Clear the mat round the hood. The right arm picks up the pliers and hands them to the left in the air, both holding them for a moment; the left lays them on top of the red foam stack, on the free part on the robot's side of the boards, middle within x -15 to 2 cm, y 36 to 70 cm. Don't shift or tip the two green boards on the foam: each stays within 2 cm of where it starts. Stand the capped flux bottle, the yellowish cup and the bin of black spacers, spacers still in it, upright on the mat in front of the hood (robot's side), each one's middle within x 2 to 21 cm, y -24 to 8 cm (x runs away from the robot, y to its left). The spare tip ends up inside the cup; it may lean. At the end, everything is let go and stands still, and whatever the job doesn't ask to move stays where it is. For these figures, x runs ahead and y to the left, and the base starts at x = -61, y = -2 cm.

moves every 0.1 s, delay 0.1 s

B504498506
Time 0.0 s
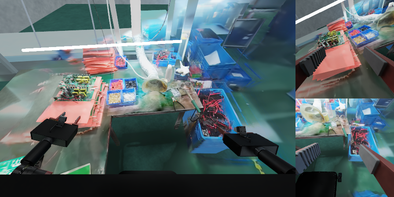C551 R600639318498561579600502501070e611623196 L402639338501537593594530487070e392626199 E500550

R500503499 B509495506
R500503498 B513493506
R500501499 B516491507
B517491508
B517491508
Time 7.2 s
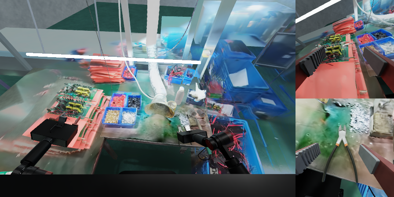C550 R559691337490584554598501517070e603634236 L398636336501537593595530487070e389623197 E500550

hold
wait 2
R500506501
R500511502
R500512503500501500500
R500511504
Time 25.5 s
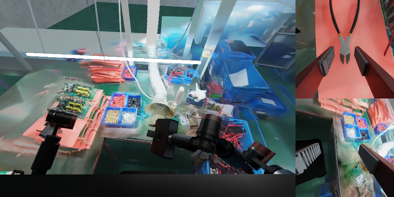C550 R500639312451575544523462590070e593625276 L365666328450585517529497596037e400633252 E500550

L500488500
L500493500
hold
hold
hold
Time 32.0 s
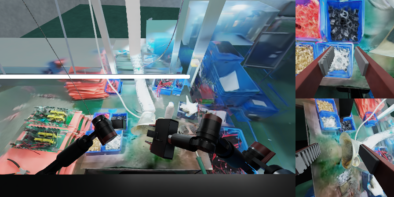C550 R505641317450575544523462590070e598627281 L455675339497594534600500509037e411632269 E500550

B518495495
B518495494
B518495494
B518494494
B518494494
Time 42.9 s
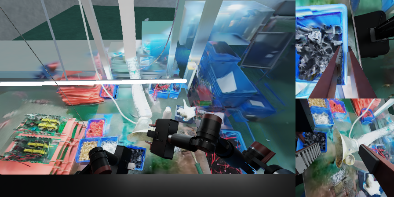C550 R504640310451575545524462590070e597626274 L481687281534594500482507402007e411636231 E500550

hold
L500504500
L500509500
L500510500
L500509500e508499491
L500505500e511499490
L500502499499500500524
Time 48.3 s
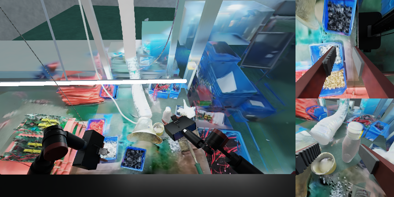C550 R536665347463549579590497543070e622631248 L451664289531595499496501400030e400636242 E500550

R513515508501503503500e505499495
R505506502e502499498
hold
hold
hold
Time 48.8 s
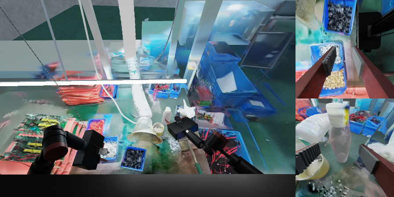C550 R541670350465547581592500539070e623630247 L451664289531595499496501400030e400636242 E500550

hold
R498503505
R495506509
R494506510
R494505511
R495506511
R495506510
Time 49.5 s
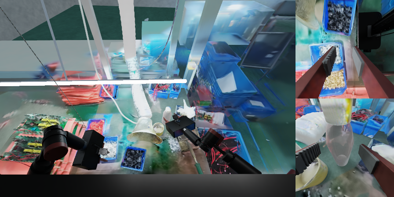C550 R538674355465547581592500539070e620631250 L451664289531595499496501400030e400636242 E500550

R497503506
R497502506
R496504508
R496503507
R497503506
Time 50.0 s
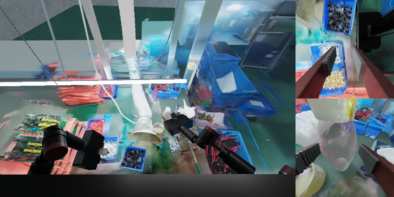C550 R536676359465547581592500539070e617631254 L451664289531595499496501400030e400636242 E500550

R497504506
R497504506
R497502505
R499500502500500500466
R500500500500500500466
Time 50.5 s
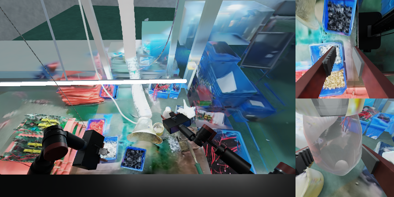C550 R535677362465547581592500539061e616631256 L451664289531595499496501400030e400636242 E500550

R500500500500500500476
R500500500500500500483
R500500500500500500484
R500500500500500500484
R500495500
R500491500
R500490500
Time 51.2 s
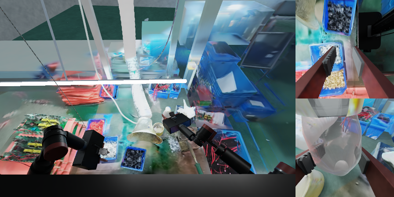C550 R535676362465547581592501539053e616631256 L451664289531595499496501400030e400636242 E500550

R501490500
R500490501
R500490501
R501494500
hold
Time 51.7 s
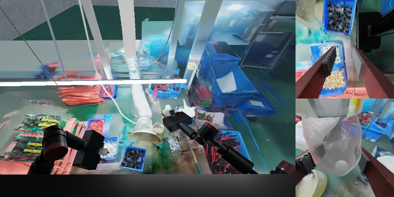C550 R535671362465547581592501540053e617630257 L451664289531595499496501400030e400636242 E500550

hold
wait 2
R501499497501499500490e504500497
R506496488501499501490e512499490
R511491475502498502490e522498480
R515486462503497502490e531495471
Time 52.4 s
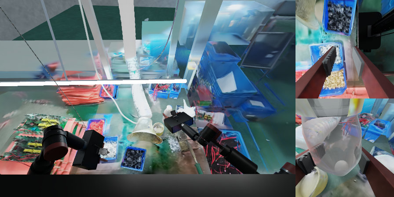C550 R536669358463545581591501541053e621629254 L451664289531595499496501400030e400636242 E500550

R517482451503495502490e537491465
R515478443502494503490e540486461
R512474438502493503490e540481461
R508472437502493503490e537477463
R506471438501493503490e534475467
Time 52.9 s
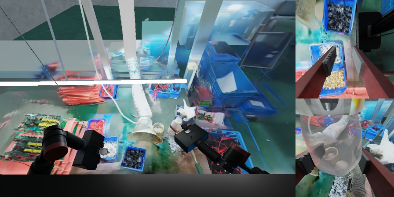C550 R543655326451538578586504552053e641622234 L451664289531595499496501400030e400636242 E500550

R502474445500493502490e528476473
R501479457499494502490e521480480
R501487476499496501490e512487489
R500495491e504495496
hold
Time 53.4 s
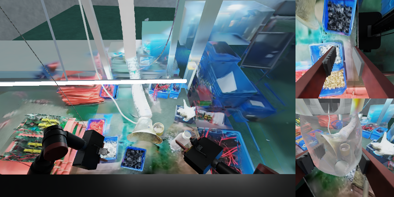C550 R544646307443537573580507559053e651614224 L451664289531595499496501400030e400636242 E500550

hold
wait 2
R495507501e493506498
R480525504499499498490e478520501
R460544503498497496490e459533507
R443553498497495495490e447537509
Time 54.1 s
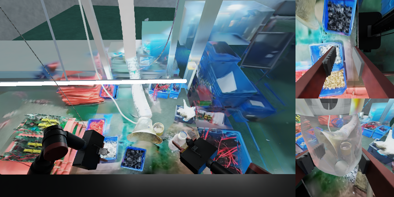C550 R538654308443539572580505560053e645618224 L451664289531595499496501400030e400636242 E500550

R431550491497492494490e440535509
R437540487498492495490e447525507
R456522490499495498490e465514505
R481507495e485505502
R496500499
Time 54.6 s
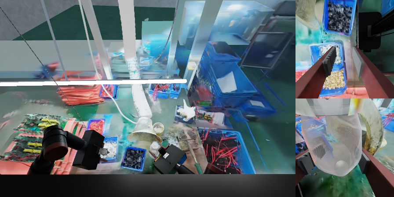C550 R511675304439547564573501568053e622632228 L451664289531595499496501400030e400636242 E500550

hold
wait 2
R500503500
R500506500
R500508500
R500507500
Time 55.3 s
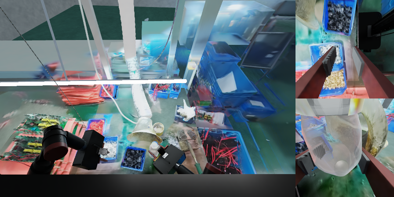C550 R510676304439547564573500569053e621632228 L451664289531595499496501400030e400636242 E500550

R500504500500500500518
R500500500500500500518
R500500500500500500512
Re498500495
hold
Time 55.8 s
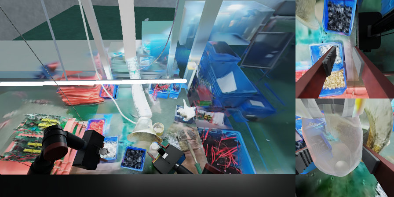C550 R510677304439546564573500569070e621632227 L451664289531595499496501400030e400636242 E500550

hold
R503497497
R507494494
R508494492
R508495492
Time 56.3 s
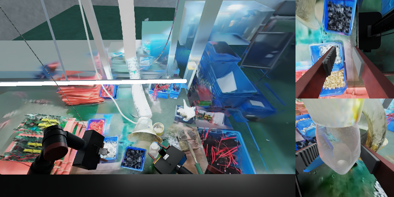C550 R511676302439546564573500569070e622632225 L451664289531595499496501400030e400636242 E500550

R508494492
R507493492
R506492494
R506491495e504496489
R505490495e503496489
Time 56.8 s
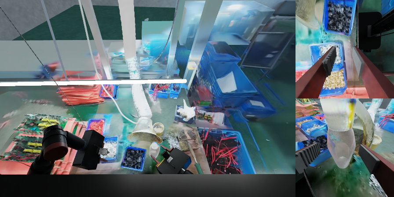C550 R515672299439546564573500569070e626630222 L451664289531595499496501400030e400636242 E500550

R505490495
R505490496
R505490496
R503494498
hold
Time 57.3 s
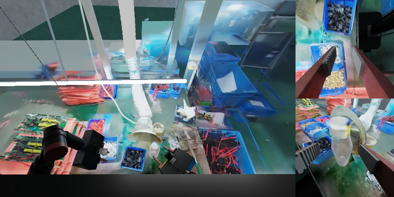C550 R517666296439546564573501569070e628628219 L451664289531595499496501400030e400636242 E500550

hold
hold
R502499503501498497500e503500507
R507494509504493491500e512499526
R515490513506488484500e521495545
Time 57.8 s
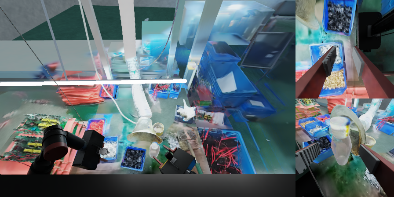C550 R519665298439549563569494572070e631627225 L451664289531595499496501400030e400636242 E500550

R523491512507484478500e526489556
R528495506507482476500e526483555
R528496502506484478500e522481545
R521498500503489485500e514486529
R508499500501496494500e505494511
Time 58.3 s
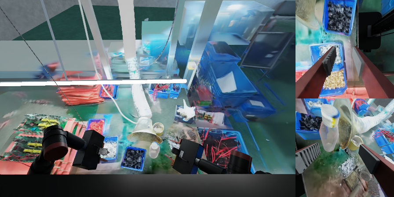C550 R530662300444564553541466585070e641622246 L451664289531595499496501400030e400636242 E500550

hold
hold
hold
hold
R501501504e499500501
R502505515500502498500e495502505
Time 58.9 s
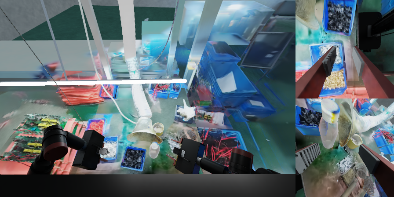C550 R532663300445566552538464585070e641621250 L451664289531595499496501400030e400636242 E500550

R504509530500504496500e488505511
R505512542499506495500e483507515
R506514549498508494500e477508519
R507515554497508494500e473508522
R506513556495508494500e469507524
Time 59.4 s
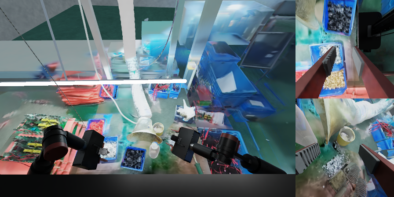C550 R535670323458572556544462582070e632624258 L451664289531595499496501400030e400636242 E500550

R505513553492509495500e465506526
R501512545490508496500e464503526
R496511538488506497500e461501527
R491510529487505499500e462499525
R486508520486503501500e463496523
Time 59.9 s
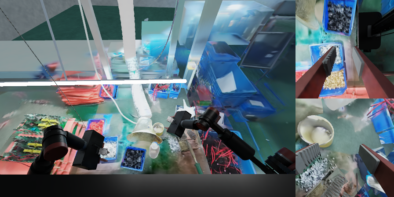C550 R536676345471583547552473581070e615625270 L451664289531595499496501400030e400636242 E500550

R482507511485501502500e464495521
R480505503486500502500e466494518
R480504498487500502500e471493514
R481501496489499503500e477493511
R484500495492498502500e483495508
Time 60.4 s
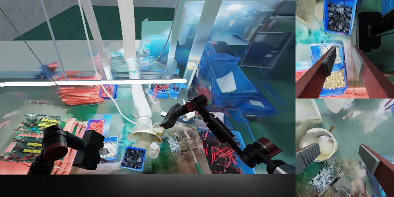C550 R527680349468592523553498585070e598622279 L451664289531595499496501400030e400636242 E500550

R490500496496499501500e490497504
R496499498e497499501
hold
hold
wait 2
R500505500500500500487
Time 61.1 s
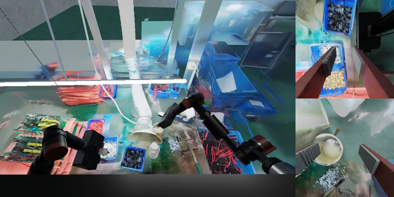C550 R524680348467593519553501585070e595621281 L451664289531595499496501400030e400636242 E500550

R500511500500500500487
R500513500500500500480
R501513499500500500484
R500512499500500500484
R500511499500500500489
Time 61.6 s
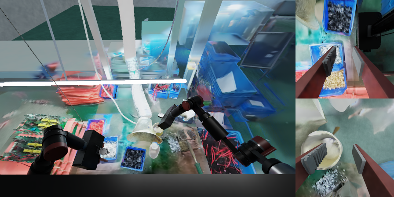C550 R524685348467592519553501585044e594622280 L451664289531595499496501400030e400636242 E500550

R500507500500500500494
R500507500
R500508500
R500508500
R500504500500499500465
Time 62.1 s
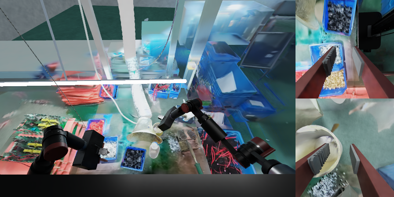C550 R524689348467592519553501585036e594623279 L451664289531595499496501400030e400636242 E500550

R500500500500499500465
R500500500500500500475
R500500500500500500487
R500500500500500500495
R500500500500500500495
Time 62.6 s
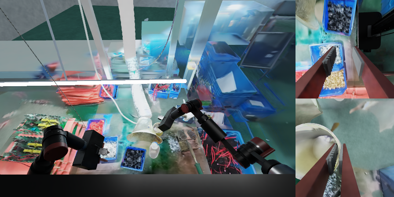C550 R524690348467592519552501585007e594623279 L451664289531595499496501400030e400636242 E500550

R500500500500500500495
R501495500
R502490500
R504489500
R505489500
R506489500
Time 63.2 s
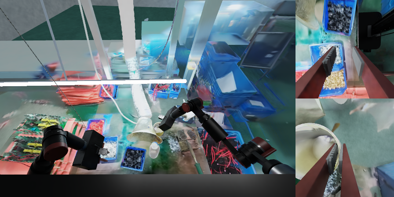C550 R525687347467593518552501586007e595623279 L451664289531595499496501400030e400636242 E500550

R506489500
R503494500
hold
hold
hold
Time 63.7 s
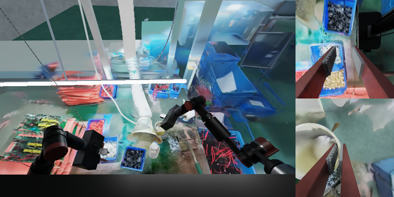C550 R527684347467593518552501586007e601622278 L451664289531595499496501400030e400636242 E500550

R506498498500500501495e510501498
R520493491501498503495e532501494
R533491478501496505495e556500488
R540492462499494505495e567496483
R536495453496494503495e560492481
R526499464496496501495e540492486
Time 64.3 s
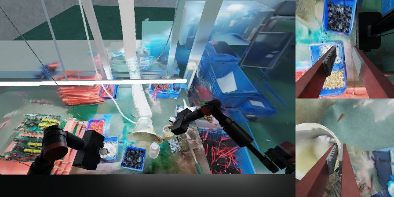C550 R541680335460590515545505589007e618622274 L451664289531595499496501400030e400636242 E500550

R510499484e517496493
R503500498
hold
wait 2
R490507480501494498495e496505494
R470520436502480495495e485517480
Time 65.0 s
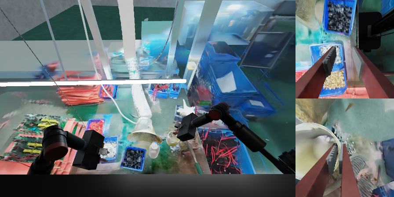C550 R544680327459590512541507591007e626621270 L451664289531595499496501400030e400636242 E500550

R456524404503471494495e477524470
R464514421502478497495e481518474
R484505465501490499495e491508488
R497501495
hold
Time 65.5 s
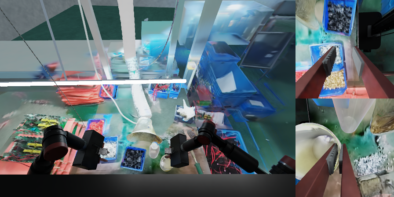C550 R525688298463593502511502599007e615628263 L446664291531595500497501400030e395636243 E500550

hold
hold
R500503500
R500506500
R500507500
R500508499
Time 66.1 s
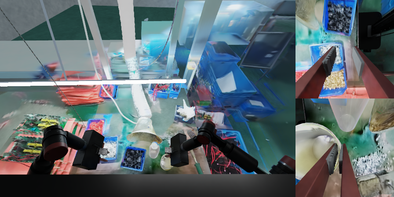C550 R525689299462593502511502599007e615628263 L446664291531595500497501400030e395636243 E500550

R500504499500500500523
R500501500500500500523
R500500500500500500516
hold
hold
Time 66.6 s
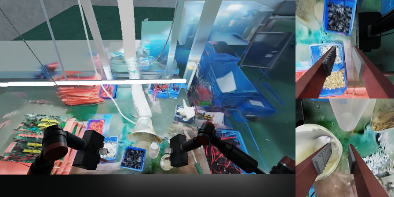C550 R525691298462593503511502599029e615629262 L446664291531595500497501400030e395636243 E500550

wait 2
R500495500
R500490500
R500488500
R500487500
R500487500
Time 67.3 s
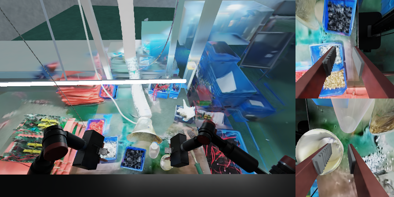C550 R525686298462593502510502599029e615628263 L446664291531595500497501400030e395636243 E500550

R500487501
R500493501
hold
hold
hold
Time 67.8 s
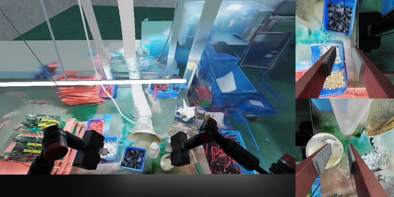C550 R525683298462592502510502599029e617626265 L446664291531595500497501400030e395636243 E500550

R511498510499503500500e506497501
R538490536497508500500e520490505
R566477562496513502500e533482508
R579462571497516505500e540477508
R575454564500515507500e538476505
R551464541501510506500e526483502
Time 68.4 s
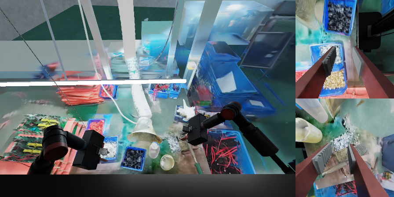C550 R561668325457590507532508594029e633620265 L451664289531595499496501400030e400636242 E500550

R521485516501504502500e510493501
R503498503
hold
hold
hold
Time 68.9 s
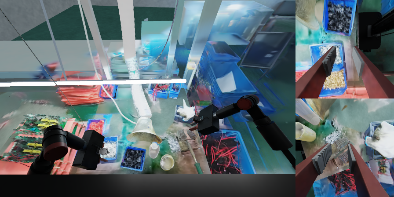C550 R561664331455589510535508593029e633617267 L446664291531595500497501400030e395636243 E500550

hold
R505506506500502500500e500501498
R517524520502507501500e501503492
R534546530503511499500e502506486
R548559530503513496500e501506484
R551558521503512495500e501506485
R536538510502508496500e501504489
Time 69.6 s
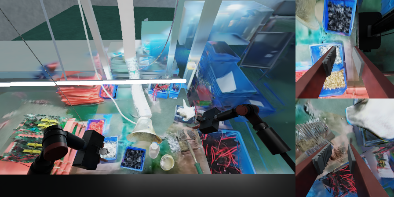C550 R577684343460589520550502587029e633619263 L446664291531595500497501400030e395636243 E500550

R516515503500503498500e500502496
R503503501
hold
hold
hold
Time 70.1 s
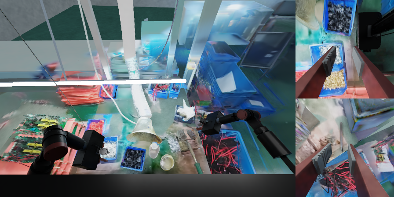C550 R584691345464590523554500584029e633620261 L446664291531595500497501400030e395636243 E500550

R497509502500499500500e496502501
R493527505500497500500e487506506
R492531505500496500500e485506507
R495515502e492503504
R498502500
hold
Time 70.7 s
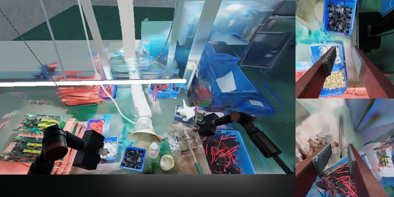C550 R582701346463591521550500586029e628622263 L446664291531595500497501400030e395636243 E500550

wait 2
R499503501500500500494
R498507502500500500494
R498505501
R499502500
R499501500500500500476
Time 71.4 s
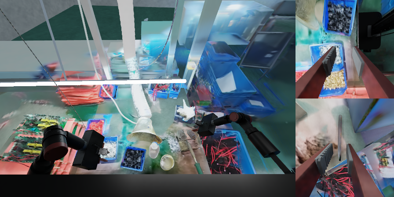C550 R581702347463590522551500586024e627622263 L446664291531595500497501400030e395636243 E500550

R499501500500500500476
R500500500500500500486
hold
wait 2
R500494500
R499489499500501500496
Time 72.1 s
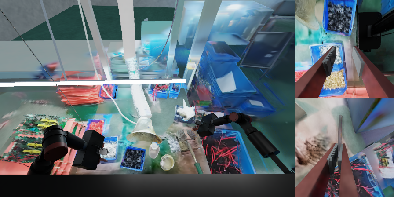C550 R581702347463590521550500586005e627622263 L446664291531595500497501400030e395636243 E500550

R500487498
R501487498500501500496
R501487498
R501487497500501500496
R501493498
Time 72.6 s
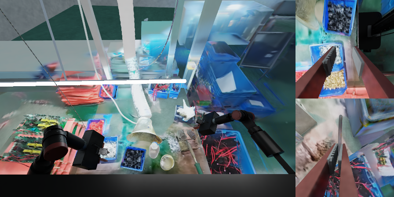C550 R581695346463590522552500585005e630621262 L446664291531595500497501400030e395636243 E500550

R501498500
hold
hold
R499498499499501500496e499500500
R497495498496504501496e496501503
R494491496491508503496e493501507
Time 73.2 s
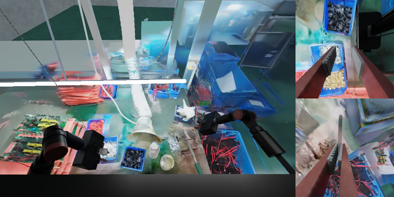C550 R581694345463591521554502584005e630621263 L446664291531595500497501400030e395636243 E500550

R490486493487512504496e489501511
R489481490484514504496e486501514
R488477486480516504496e483501517
R487474483478518503496e481500519
R486470480476518502496e480499519
